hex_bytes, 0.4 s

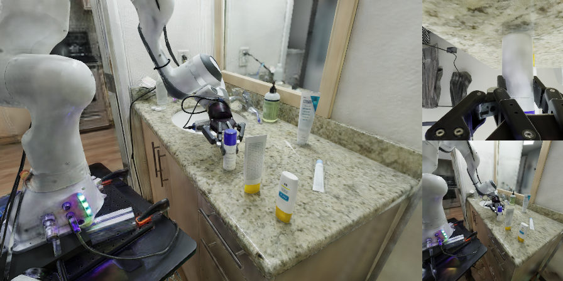R 54 320 587, 18 47 -86, 98 0 20, 34. Camera 388, 0 44 90, 100 0 0

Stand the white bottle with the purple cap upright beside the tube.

80A80280380F7F37FE48D
